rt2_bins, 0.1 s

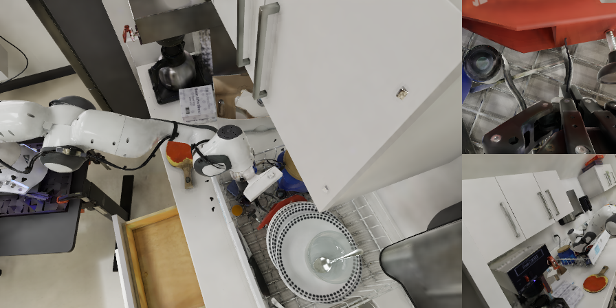R 847 -190 37, 25 -34 -90, -81 -59 0, 5. Camera 739 -510 1071, 3 45 -89, 100 -8 -1

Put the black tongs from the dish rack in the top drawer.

0 128 128 133 128 128 128 255
